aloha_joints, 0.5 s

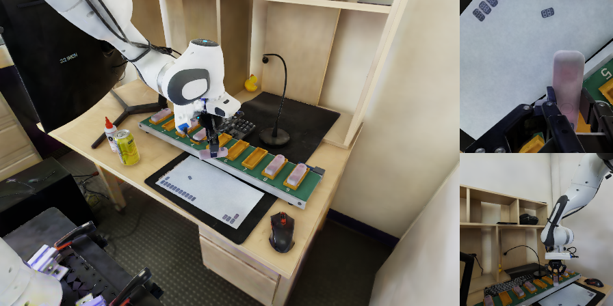R joints 13 24 -17 -122 13 146 29, 581 -40 99, 2 1 -100, 69 72 2, 29. Camera 86 -468 632, 62 45 -64, 58 -81 -1
[0.233, 0.417, -0.303, -2.125, 0.234, 2.545, 0.508, 0.33]

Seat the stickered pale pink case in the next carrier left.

[0.187, 0.510, -0.217, -1.910, 0.150, 2.412, 0.179, 0.00]
